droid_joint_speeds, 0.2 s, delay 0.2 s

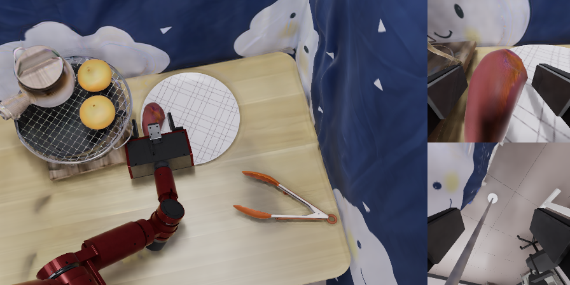R joints 137 -57 50 116 64 -123 -158, 289 -433 206, -1 0 -100, 61 -79 0, 78. L joints -104 -114 144 -25 86 60 -119, 556 161 40, 91 16 -39, 16 -99 -3, 78. Camera 48 39 1259, 35 -2 -94, -6 -100 0

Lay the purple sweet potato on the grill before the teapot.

[0.00, 0.00, 0.00, 0.00, 0.00, 0.00, 0.00, 0.01, -0.05, -0.03, 0.00, 0.13, 0.02, -0.02, -0.09, 0.00]
